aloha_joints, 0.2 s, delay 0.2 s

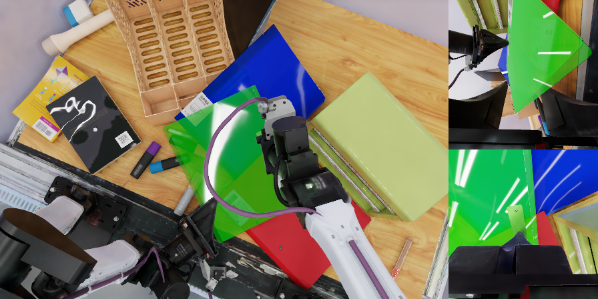R joints 40 95 60 -20 1 0, 300 -59 76, 44 35 -83, 64 -76 2, 0. L joints -99 106 24 42 -65 57, 122 18 56, 84 -46 -28, -21 19 -96, 62. Camera 155 1 749, 15 6 -99, 40 -92 0
[-1.728, 1.855, 0.414, 0.741, -1.129, 0.990, 0.68, 0.704, 1.662, 1.044, -0.350, 0.014, -0.006, 0.00]

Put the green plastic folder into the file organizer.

[-1.674, 2.042, 0.345, 1.418, -1.190, 1.465, 0.03, 0.679, 1.544, 0.989, -0.424, -0.024, -0.112, 0.00]
